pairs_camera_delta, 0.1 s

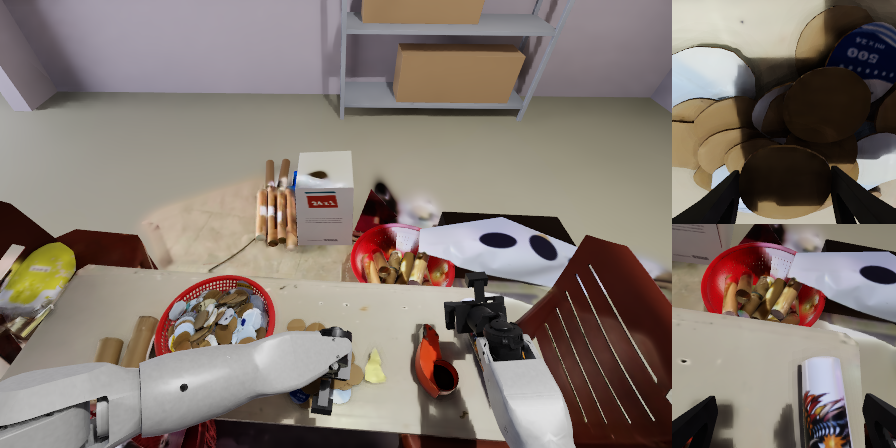R 326 200 833, 5 -13 99, 99 -11 -6, 89. L -27 348 808, -11 53 84, -99 -16 -3, 54. Base. Camera 880, 1 -69 -73

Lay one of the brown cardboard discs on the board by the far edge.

R: position x=+0 y=+0 z=+0 | L: position x=-2 y=+0 z=+0 rotation rx=+0.0 ry=-0.1 rz=+0.0 grip=-7 | base forward=+0 left=+0 turn_left=+0.0
